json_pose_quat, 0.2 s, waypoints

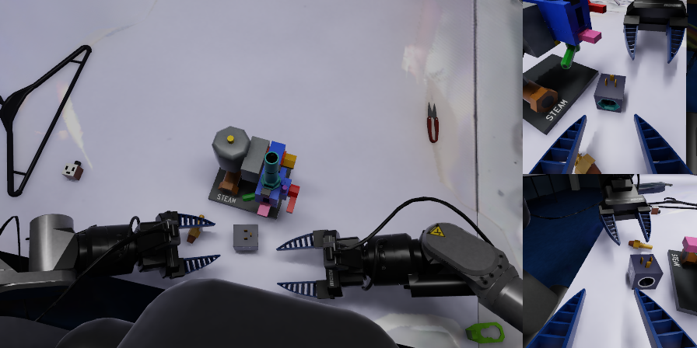R 225 -42 59, -22 91 -35, 97 23 -1, 61. L 241 114 55, 36 -81 -46, -91 -42 1, 61. Camera 127 -17 776, 36 8 -93, 22 -98 0
{"right": {"position": [0.225, -0.042, 0.059], "rotation": [0.450, -0.511, -0.642, -0.353], "gripper": 0.061}, "left": {"position": [0.241, 0.114, 0.055], "rotation": [0.284, 0.722, -0.460, 0.432], "gripper": 0.061}}

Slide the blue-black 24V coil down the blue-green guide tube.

{"right": {"rotation": [0.450, -0.511, -0.641, -0.353], "gripper": 0.062}, "left": {"position": [0.249, 0.110, 0.055], "rotation": [0.289, 0.705, -0.491, 0.423], "gripper": 0.062}}
